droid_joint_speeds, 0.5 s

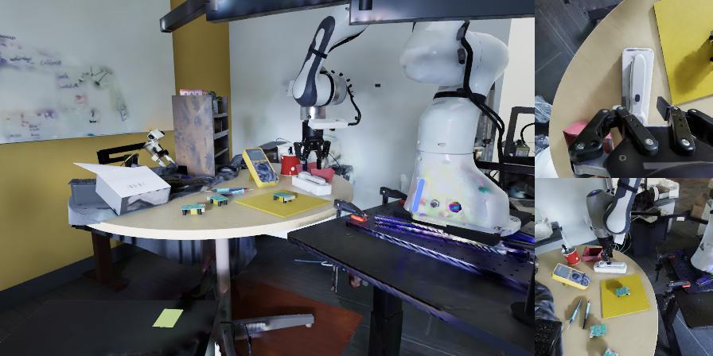R joints -12 21 1 -135 -1 156 3, 501 -98 83, 0 0 -100, 24 97 0, 54. Camera -335 761 304, 77 -60 -21, -62 -79 -1

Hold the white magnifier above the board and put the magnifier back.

[0.00, 0.00, 0.00, 0.00, 0.00, 0.00, 0.00, 0.38]
